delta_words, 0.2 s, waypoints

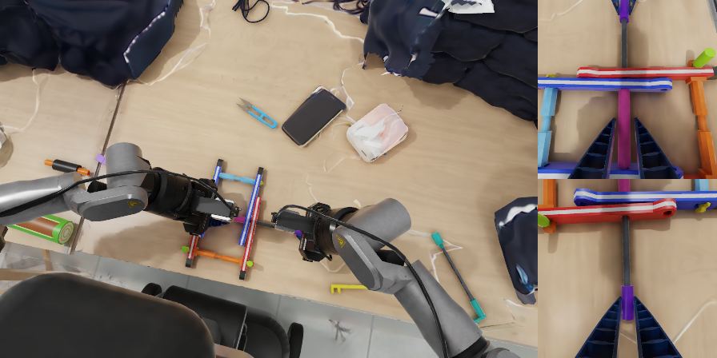R 75 894 77, -35 94 7, 21 0 98, 14. L -102 895 114, 58 81 -12, -20 -1 -98, 22. Camera 911, 0 98 22, 100 0 0

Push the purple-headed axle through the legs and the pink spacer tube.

R right 0 close 14 L left 7 up 15 away 1 tipaway 0 close 6
